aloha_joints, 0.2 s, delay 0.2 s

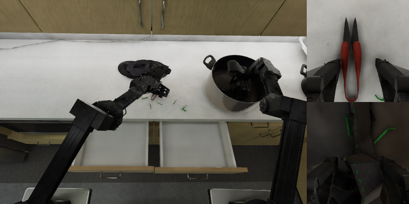R joints -17 71 -55 -168 -74 77, 563 -442 52, 4 19 -98, 99 -17 1, 54. L joints -32 70 -43 2 40 -4, 551 -31 15, 32 -19 -93, -46 -89 2, 43. Camera 97 -4 766, 46 -1 -89, 1 -100 1
[-0.560, 1.215, -0.749, 0.033, 0.693, -0.069, 0.58, -0.301, 1.237, -0.959, -2.928, -1.297, 1.342, 0.71]

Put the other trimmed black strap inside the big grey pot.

[-0.543, 1.005, -0.506, 0.042, 0.716, -0.137, 0.59, -0.301, 0.969, -0.657, -2.940, -1.256, 1.451, 0.82]
